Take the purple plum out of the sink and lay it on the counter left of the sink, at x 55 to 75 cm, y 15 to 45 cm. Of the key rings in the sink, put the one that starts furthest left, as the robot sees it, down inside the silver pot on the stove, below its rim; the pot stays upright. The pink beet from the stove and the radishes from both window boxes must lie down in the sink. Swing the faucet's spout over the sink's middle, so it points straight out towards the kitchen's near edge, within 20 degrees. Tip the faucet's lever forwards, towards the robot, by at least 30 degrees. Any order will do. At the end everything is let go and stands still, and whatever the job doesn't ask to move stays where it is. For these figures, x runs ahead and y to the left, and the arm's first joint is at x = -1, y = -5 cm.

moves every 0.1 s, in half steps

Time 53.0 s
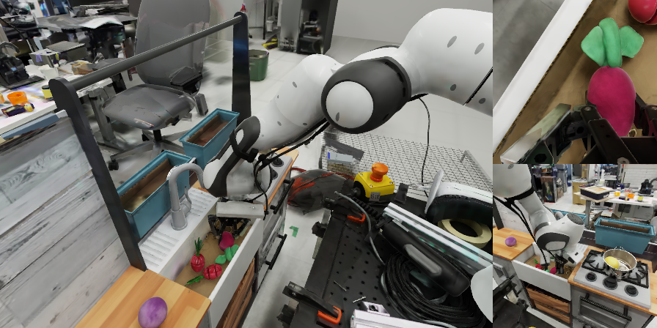C537 R482693400484594471403480487038e551545365

hold
hold
hold
hold
hold
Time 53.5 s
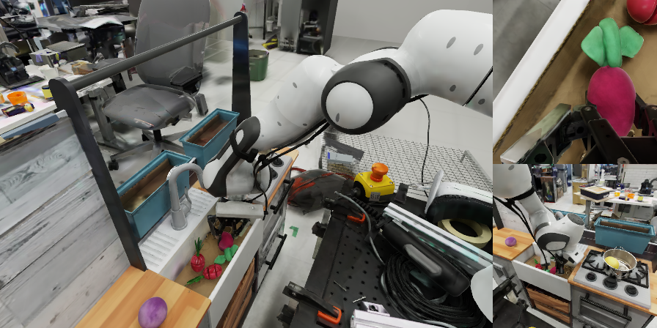C537 R482693400484594470403479487038e551546365

hold
R504500500500500500524
R502498500500500500524
R502498500500500500524
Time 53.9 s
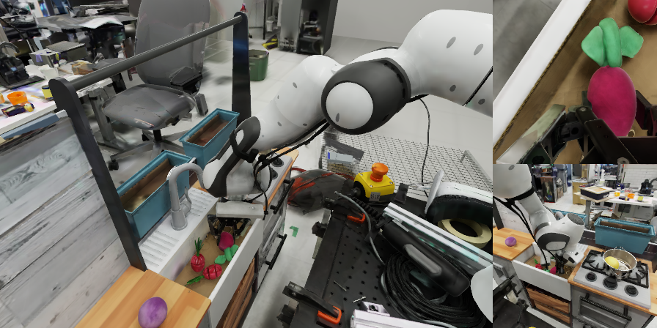C537 R482693400484594470403479486045e551546365

R502498500500500500516
R512472494498498502507
R520448490
R526422493500488508500
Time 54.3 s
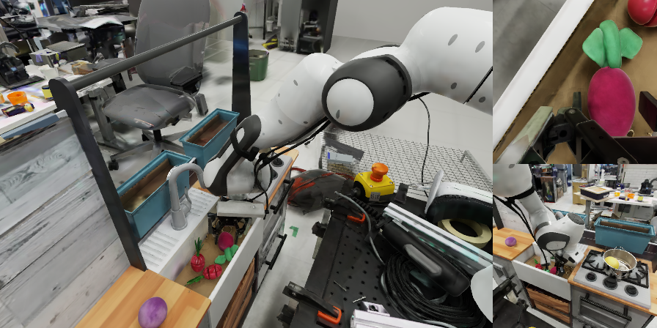C537 R482692400484594470403478485062e552543366

R530402499504480514500
R530390507513466524500
R532386511519454532500
R534390519525444537500
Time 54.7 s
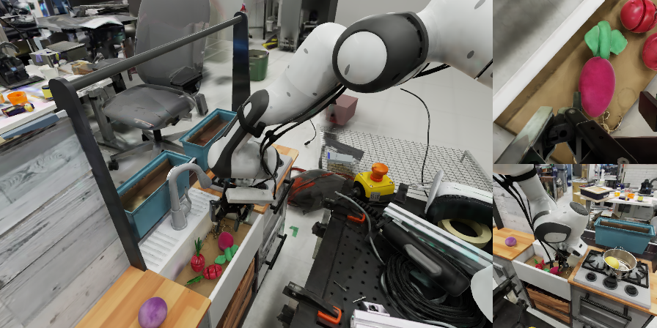C537 R483679404476593471412467467062e556532371

R535394527527440541500
R527400543531438545500
R521406559533436547500
R506416578537438549500
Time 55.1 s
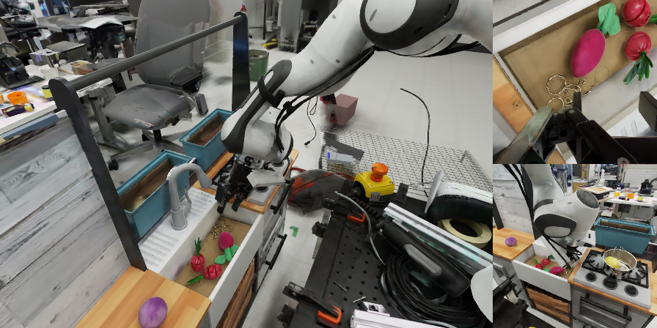C537 R483665412461589475437455437062e568522379

R492424590537440551500
R480426593541444551500
R468428595543448551500
R452432589547452549500
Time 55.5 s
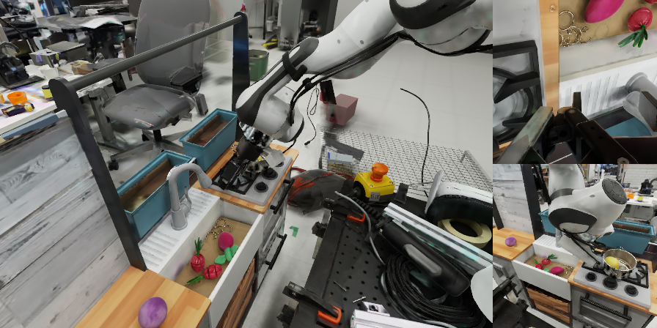C537 R481651427445581478472457414062e582522387

R440438584551454549500
R431448552551458545500
R425454524551462541500
R424468496547470533500
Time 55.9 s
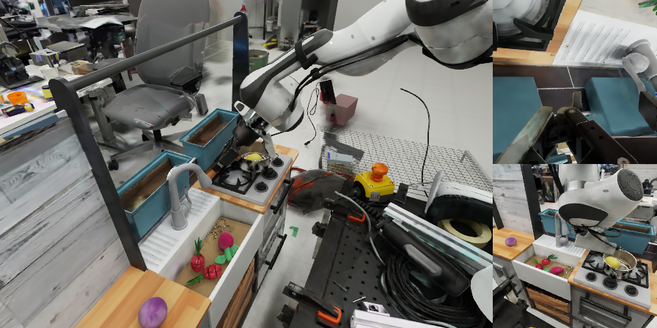C537 R474641435433572481499474403062e590525391

R425478480541476527500
R439482465530484517500
R455482457520490510500
R491490452512494504500
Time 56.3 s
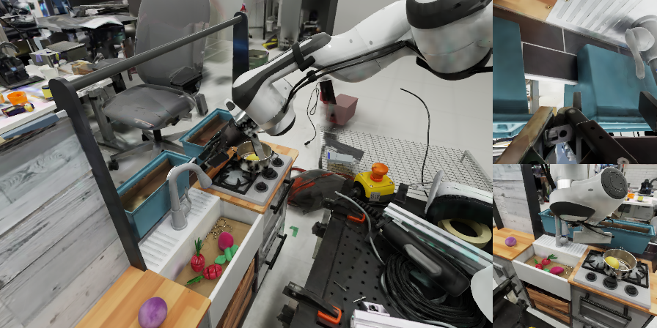C537 R462635431426566485512491401062e591529391

R519496450508498498500
R539504441506500496500
R550506433504500496500
R544506425
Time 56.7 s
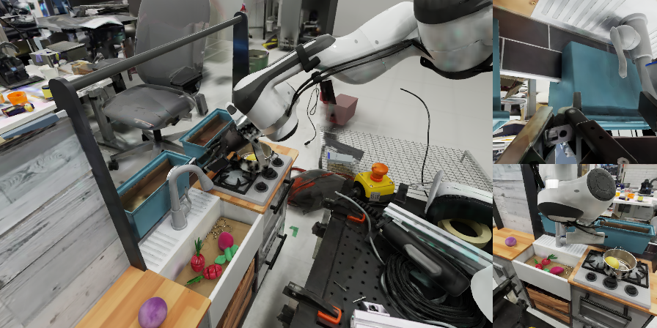C537 R463635424425564485513492401062e594528392

R536506421
R524508423504500494500
R514510428504502492500
R508510438504502492500
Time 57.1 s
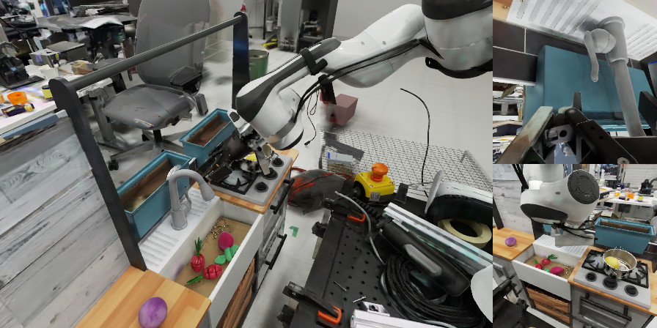C537 R465635415425564485513492401062e596527393

R507510446504502492500
R505510456502502492500
R503512462502500492500
R505512472502502492500
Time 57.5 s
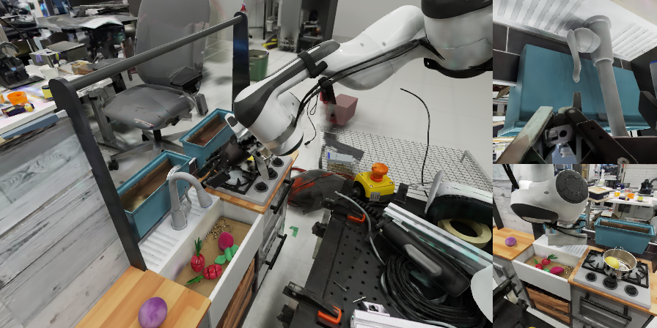C537 R464636409425564484514492401062e596527393

R508510482502502492500
R510510488502504492500
R510510492502504492500
R510510492502504492500
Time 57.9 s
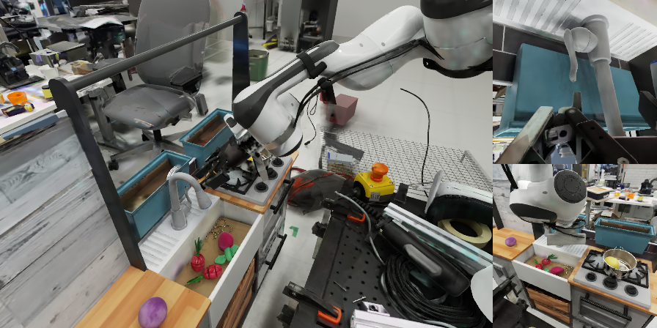C537 R463636408425564484514492401062e595527392

R510510492502504492500
R510510492502504492500
R512508494500502492500
R510504498
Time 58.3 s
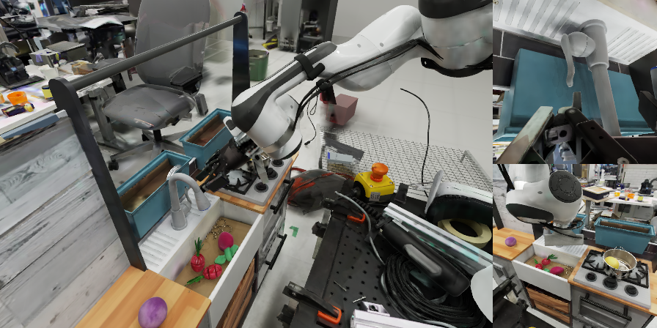C537 R464637407426566486512493401062e594526392

R508500502
R506498502
hold
hold
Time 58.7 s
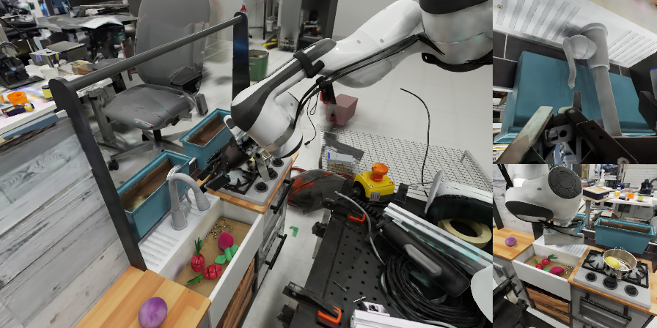C537 R465637407428568486512493401062e593524392

hold
R498502496
hold
hold
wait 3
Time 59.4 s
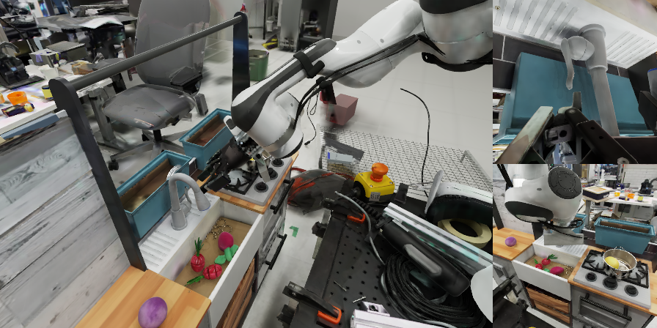C537 R465637407428568486512492401062e593524392

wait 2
R498500504
R490510514514492504500
R481522524528484505500
R477532535550468507500
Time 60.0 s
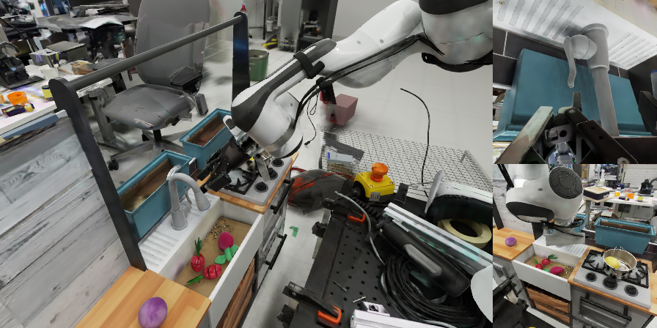C537 R465637407428568486515496401062e593524392

R473540539566458506500
R467546539578448508500
R463548537586442508500
R457548531586442506500
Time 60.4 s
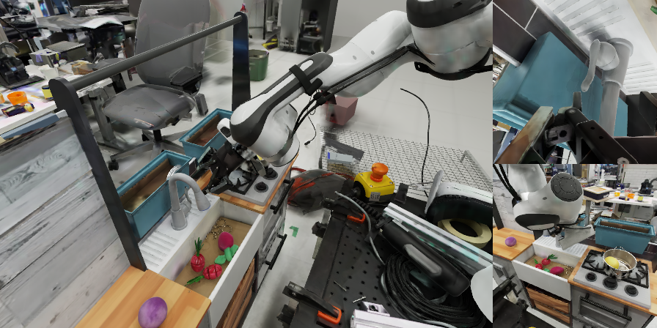C537 R462642412429570491542532415062e589529391

R455546525584444506500
R452548519574450504500
R452548515566456504500
R466542503552464501500
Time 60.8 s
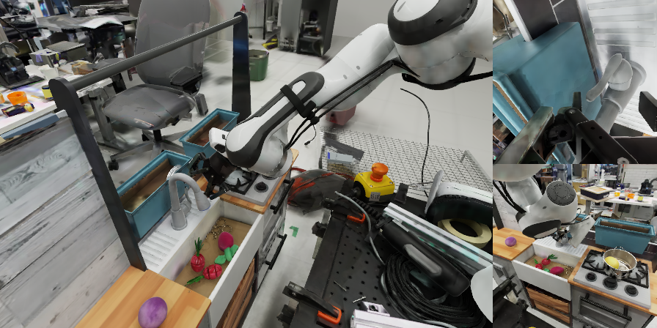C537 R457648413431572497561556444062e583534389

R480534492540468499500
R510524482522480495500
R535516475508488494500
R553516475502490490500
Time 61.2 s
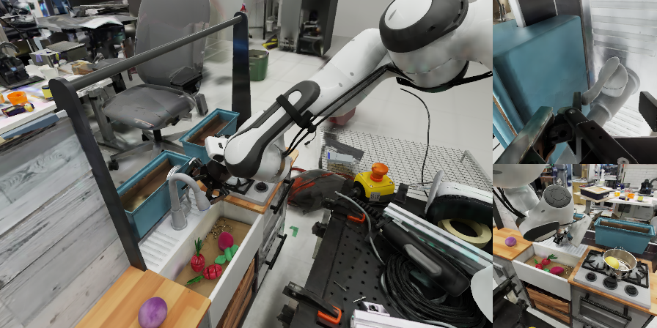C537 R457651411432574497566559454062e580535388

R567518468500488486500
R559524471498488488500
R545528475498488490500
R529520479500490494500
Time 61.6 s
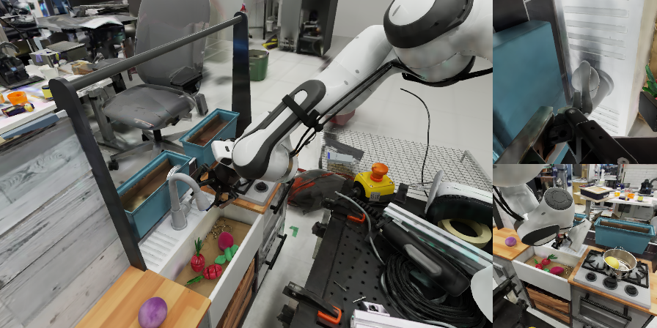C537 R463655409436577494571555455062e582533389

R518512482502492498500
R512506484502494500500
R508502484502494500500
R508502484502494500500
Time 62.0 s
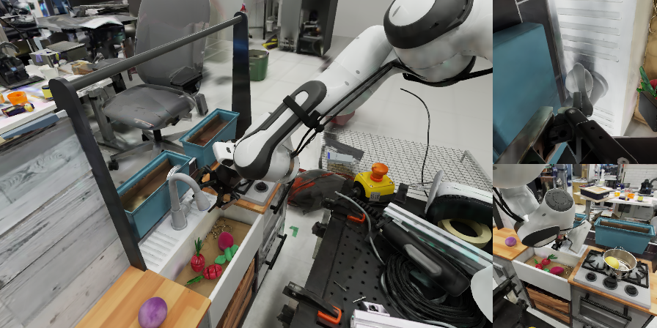C537 R465656409437578493572554456062e582533389

R508502484502494500500
R508502488
R506500492
R504498496
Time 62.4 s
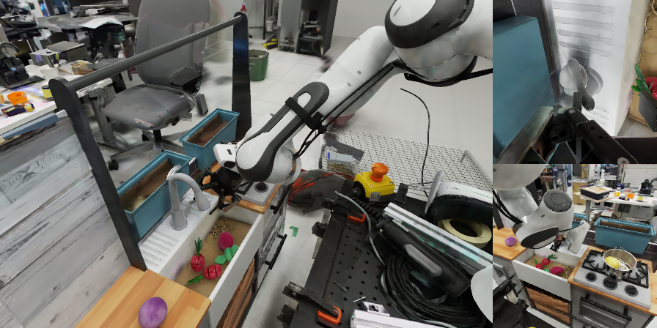C537 R466657407438578492573554457062e583533389

hold
R498496502
R498496502
R496496502
R496496502
R496496502
hold
